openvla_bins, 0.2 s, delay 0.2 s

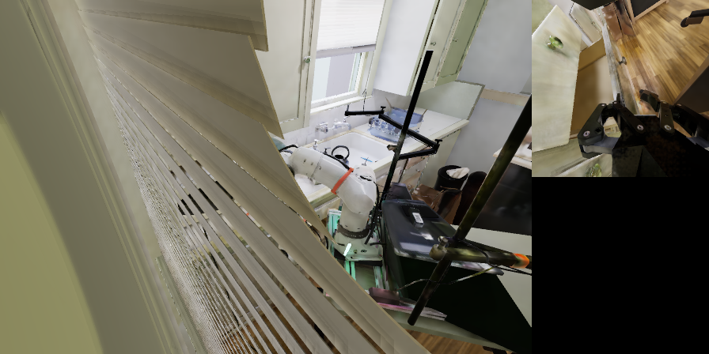R 259 452 1449, 53 23 81, 36 81 -46, 66. Camera 938, 0 -83 -56

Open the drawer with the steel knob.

134 135 115 122 142 132 190
